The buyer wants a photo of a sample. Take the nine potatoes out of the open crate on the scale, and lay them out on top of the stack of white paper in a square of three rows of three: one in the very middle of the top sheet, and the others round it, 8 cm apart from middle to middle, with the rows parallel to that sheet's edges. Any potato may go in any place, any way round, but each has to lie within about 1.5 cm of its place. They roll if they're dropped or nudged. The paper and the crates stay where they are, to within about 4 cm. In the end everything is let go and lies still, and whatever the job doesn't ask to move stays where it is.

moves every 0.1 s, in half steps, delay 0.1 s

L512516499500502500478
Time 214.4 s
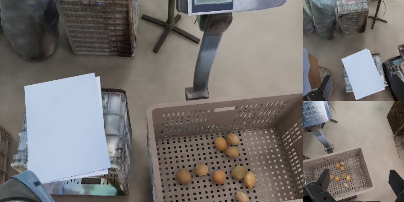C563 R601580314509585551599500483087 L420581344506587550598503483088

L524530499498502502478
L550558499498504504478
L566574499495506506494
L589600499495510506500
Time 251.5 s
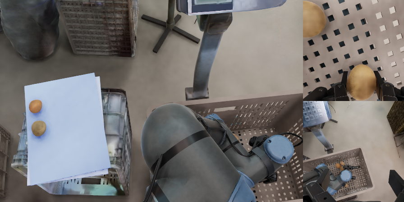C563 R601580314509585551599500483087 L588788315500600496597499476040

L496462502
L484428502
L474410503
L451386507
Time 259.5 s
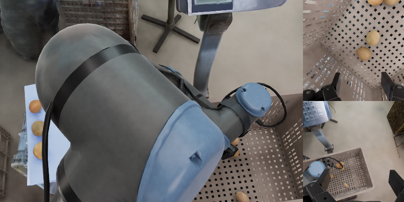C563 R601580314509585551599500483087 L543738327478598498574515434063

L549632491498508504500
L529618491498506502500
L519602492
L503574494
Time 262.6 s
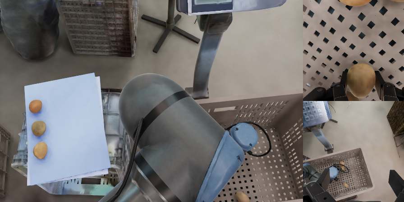C563 R601580314509585551599500483087 L547784324476597497570516430042

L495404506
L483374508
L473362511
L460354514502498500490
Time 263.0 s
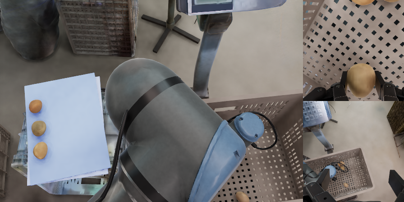C563 R601580314509585551599500483087 L545766325476597497570515430042

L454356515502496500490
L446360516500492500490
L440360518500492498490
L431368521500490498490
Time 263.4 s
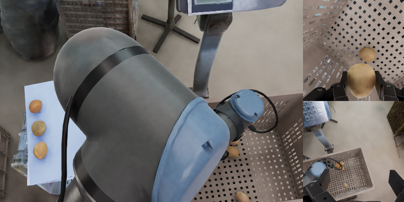C563 R601580314509585551599500483087 L537740328476597497572516433042

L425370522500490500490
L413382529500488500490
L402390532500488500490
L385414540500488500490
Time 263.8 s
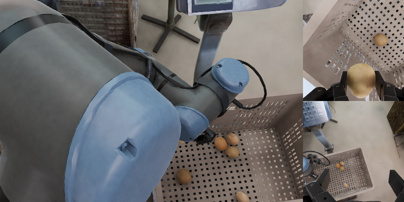C563 R601580314509585551599500483087 L520715333477597495578515439042

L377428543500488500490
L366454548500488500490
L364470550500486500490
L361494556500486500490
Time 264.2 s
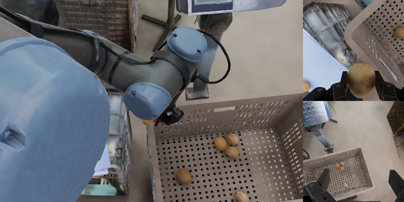C563 R601580314509585551599500483087 L496705341477597493582515445042

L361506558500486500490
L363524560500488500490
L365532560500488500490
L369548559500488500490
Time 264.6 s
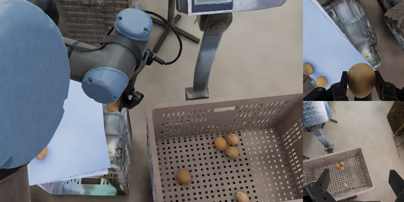C563 R601580314509585551599500483087 L471707352478597491586515452042

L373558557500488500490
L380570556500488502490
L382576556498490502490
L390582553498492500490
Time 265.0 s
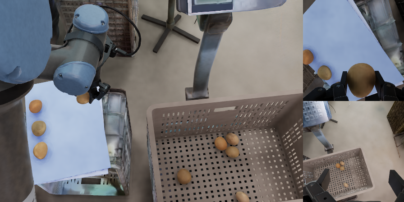C563 R601580314509585551599500483087 L452717361478597490589516458042

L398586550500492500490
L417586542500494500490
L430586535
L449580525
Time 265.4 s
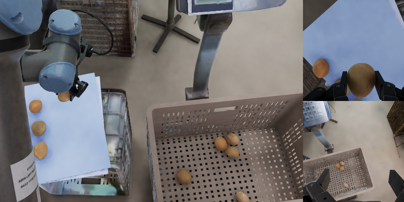C563 R601580314509585551599500483087 L434732370479597489591516462042

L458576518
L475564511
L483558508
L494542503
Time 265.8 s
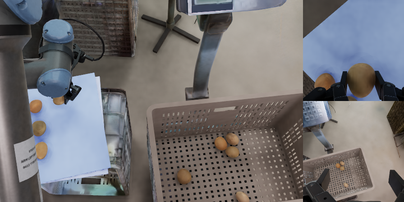C563 R601580314509585551599500483087 L427745373479597488591516462042

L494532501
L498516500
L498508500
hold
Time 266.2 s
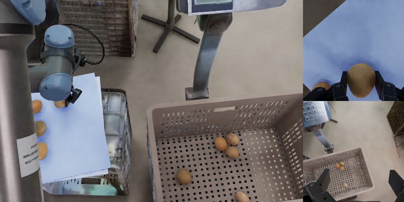C563 R601580314509585551599500483087 L427750374479597488591516462042

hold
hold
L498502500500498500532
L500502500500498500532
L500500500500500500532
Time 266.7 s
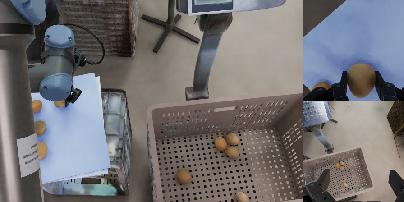C563 R601580314509585551599500483087 L427750374479597488592516463049

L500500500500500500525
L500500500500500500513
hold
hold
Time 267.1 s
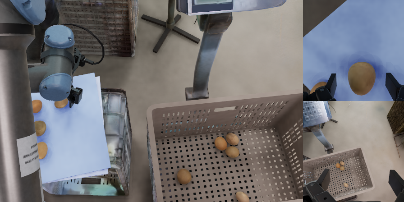C563 R601580314509585551599500483087 L427750374479597488592516463074

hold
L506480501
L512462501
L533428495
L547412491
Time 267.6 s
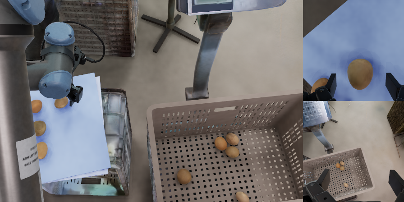C563 R601580314509585551599500483087 L428746374479597488592516463074

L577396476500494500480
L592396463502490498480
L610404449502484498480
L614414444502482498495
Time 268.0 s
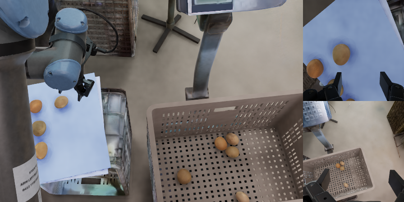C563 R601580314509585551599500483087 L444726367480597488593515468054

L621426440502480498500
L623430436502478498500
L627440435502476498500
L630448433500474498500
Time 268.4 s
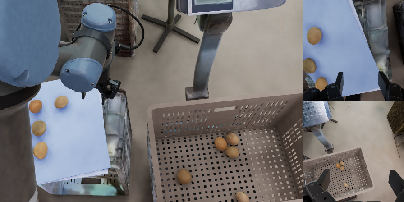C563 R601580314509585551599500483087 L467714356482597486597515482054

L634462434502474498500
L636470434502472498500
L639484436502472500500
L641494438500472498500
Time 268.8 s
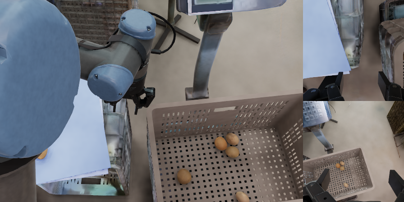C563 R601580314509585551599500483087 L491708343486598484599514499054

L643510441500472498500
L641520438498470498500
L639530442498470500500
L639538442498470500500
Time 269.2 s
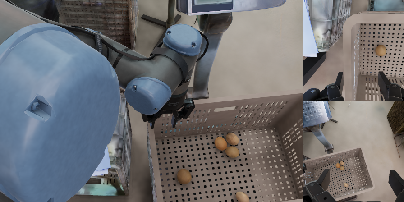C563 R601580314509585551599500483087 L518711332490598481598513517054

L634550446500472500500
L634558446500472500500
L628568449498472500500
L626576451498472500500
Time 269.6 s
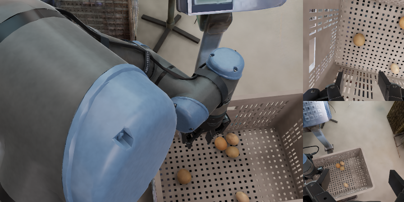C563 R601580314509585551599500483087 L539720324493598479594513532054

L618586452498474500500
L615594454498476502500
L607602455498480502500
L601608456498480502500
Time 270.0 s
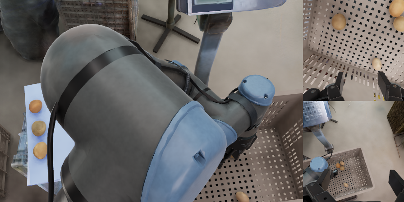C563 R601580314509585551599500483087 L561736315496597477587514547054

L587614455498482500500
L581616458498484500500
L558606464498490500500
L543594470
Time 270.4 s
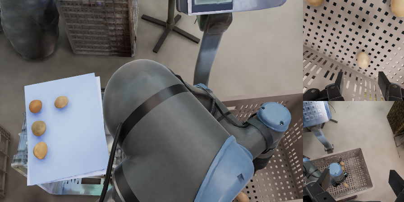C563 R601580314509585551599500483087 L577756307499597476581515556054

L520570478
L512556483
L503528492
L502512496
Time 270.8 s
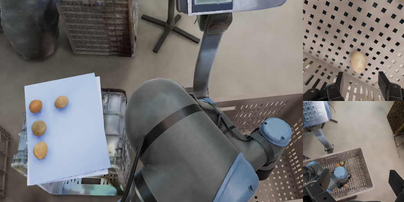C563 R601580314509585551599500483087 L581769304499597475581516557054

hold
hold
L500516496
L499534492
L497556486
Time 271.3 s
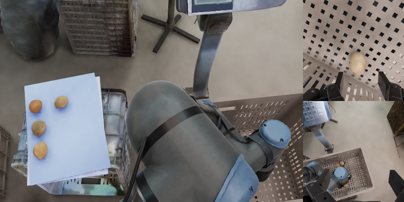C563 R601580314509585551599500483087 L581772303499597475581515557054

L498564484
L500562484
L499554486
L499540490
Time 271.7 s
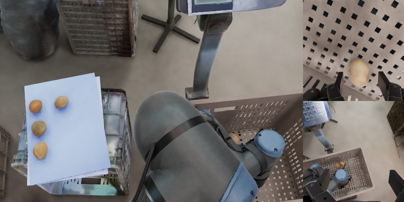C563 R601580314509585551599500483087 L581782300499597475581515557054

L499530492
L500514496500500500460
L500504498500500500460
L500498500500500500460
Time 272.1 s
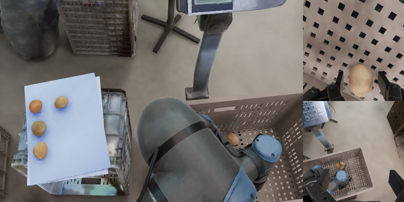C563 R601580314509585551599500483087 L580786299499597475581515557038

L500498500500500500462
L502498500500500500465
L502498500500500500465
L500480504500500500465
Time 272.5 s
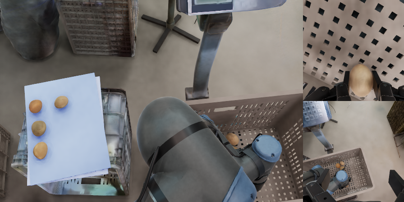C563 R601580314509585551599500483087 L580786299499597475581516557035

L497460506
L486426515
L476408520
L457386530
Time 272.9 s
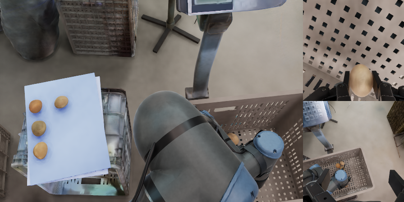C563 R601580314509585551599500483087 L579778300499597475581516557035

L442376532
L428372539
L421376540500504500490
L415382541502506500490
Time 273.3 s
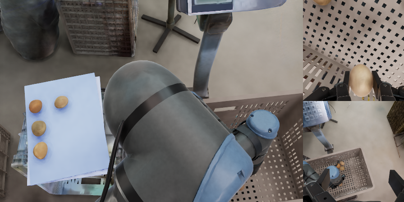C563 R601580314509585551599500483087 L566753307499597475581516557035

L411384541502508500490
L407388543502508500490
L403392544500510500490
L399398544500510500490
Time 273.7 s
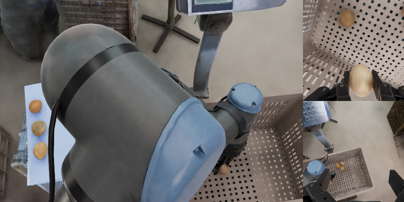C563 R601580314509585551599500483087 L552735313497597476583515553035

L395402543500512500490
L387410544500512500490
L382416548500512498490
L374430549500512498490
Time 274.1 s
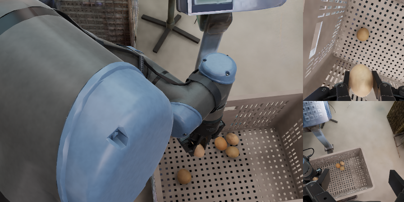C563 R601580314509585551599500483087 L532718321496597476587515547035

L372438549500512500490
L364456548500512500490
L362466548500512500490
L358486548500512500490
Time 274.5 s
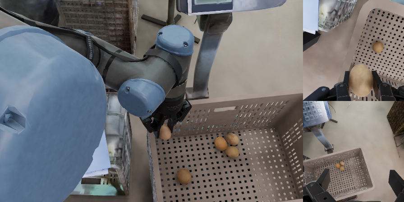C563 R601580314509585551599500483087 L508707330494597476590515540035

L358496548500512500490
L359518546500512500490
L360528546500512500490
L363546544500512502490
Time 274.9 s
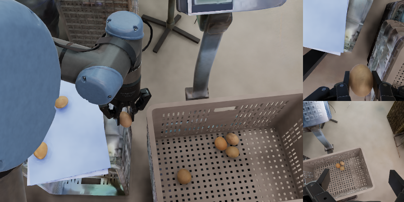C563 R601580314509585551599500483087 L479708340493597477594515532035

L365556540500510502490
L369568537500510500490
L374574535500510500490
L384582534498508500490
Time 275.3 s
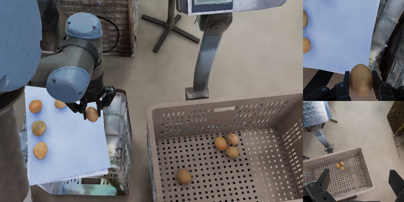C563 R601580314509585551599500483087 L458718347491597478595515527035

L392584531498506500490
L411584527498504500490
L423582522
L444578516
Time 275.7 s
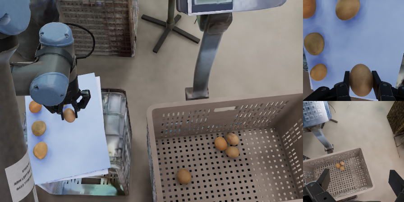C563 R601580314509585551599500483087 L439733352490597478596515523035

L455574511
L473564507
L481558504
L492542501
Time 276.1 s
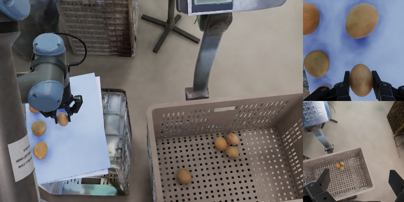C563 R601580314509585551599500483087 L432747354490597477596515523035

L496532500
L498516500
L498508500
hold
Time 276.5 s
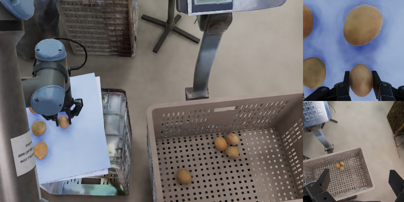C563 R601580314509585551599500483087 L431750354490597477596515523035

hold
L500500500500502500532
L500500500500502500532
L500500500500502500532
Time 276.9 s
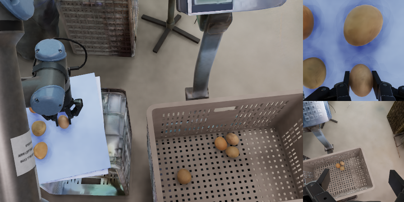C563 R601580314509585551599500483087 L431750354490597477596515522039

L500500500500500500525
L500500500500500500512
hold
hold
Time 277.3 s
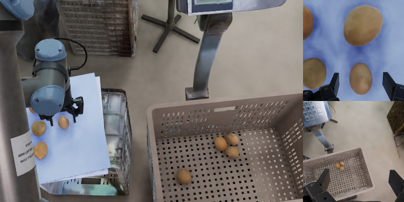C563 R601580314509585551599500483087 L431750354490597477596515522067

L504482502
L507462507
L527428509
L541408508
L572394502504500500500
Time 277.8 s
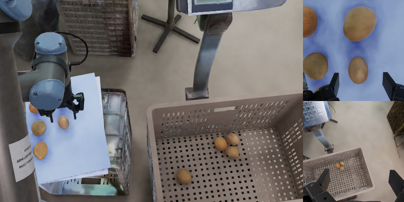C563 R601580314509585551599500483087 L434742355490597477596515522067

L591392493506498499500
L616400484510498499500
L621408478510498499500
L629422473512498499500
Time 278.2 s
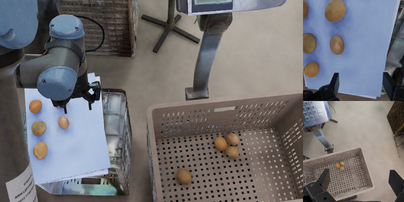C563 R601580314509585551599500483087 L454722353490598482596514523067

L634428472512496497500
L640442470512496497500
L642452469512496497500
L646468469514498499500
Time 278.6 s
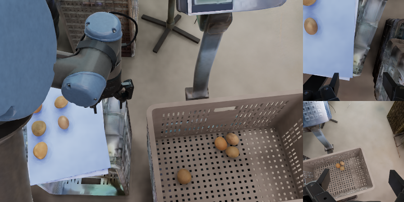C563 R601580314509585551599500483087 L479711348492599489596511526067

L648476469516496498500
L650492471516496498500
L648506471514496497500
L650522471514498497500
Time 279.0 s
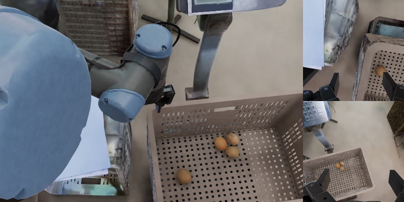C563 R601580314509585551599500483087 L506709342493600499595507530067

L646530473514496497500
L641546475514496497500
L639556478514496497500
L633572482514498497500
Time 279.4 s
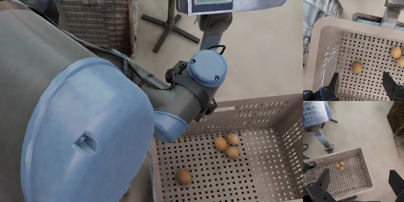C563 R601580314509585551599500483087 L530715338494600507595503532067

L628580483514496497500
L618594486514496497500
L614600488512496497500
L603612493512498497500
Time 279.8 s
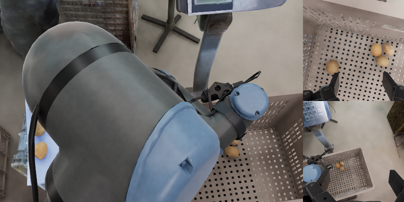C563 R601580314509585551599500483087 L553730335496599516594498534067

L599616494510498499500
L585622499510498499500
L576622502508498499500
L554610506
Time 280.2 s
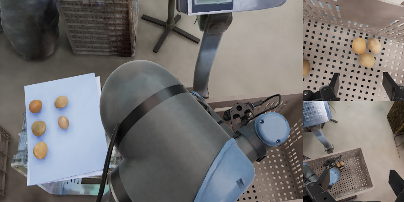C563 R601580314509585551599500483087 L570751335497597522594495535067

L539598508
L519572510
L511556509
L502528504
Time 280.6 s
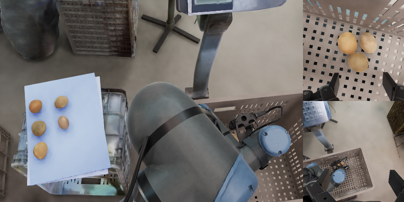C563 R601580314509585551599500483087 L577769336497597524593494535067

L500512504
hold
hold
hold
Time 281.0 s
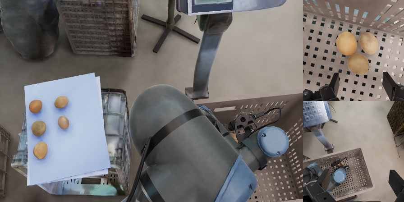C563 R601580314509585551599500483087 L577770337497597524593494535067

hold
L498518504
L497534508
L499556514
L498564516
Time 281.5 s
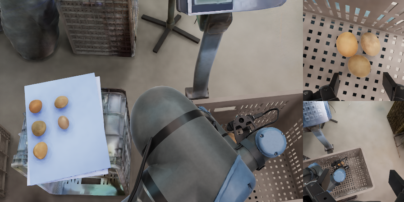C563 R601580314509585551599500483087 L577776338497597524593494535067

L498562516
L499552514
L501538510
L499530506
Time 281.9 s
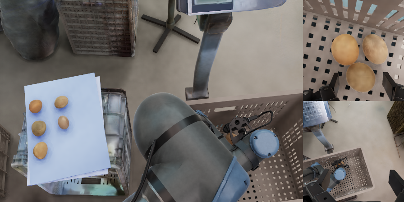C563 R601580314509585551599500483087 L576785340497597524593494535067

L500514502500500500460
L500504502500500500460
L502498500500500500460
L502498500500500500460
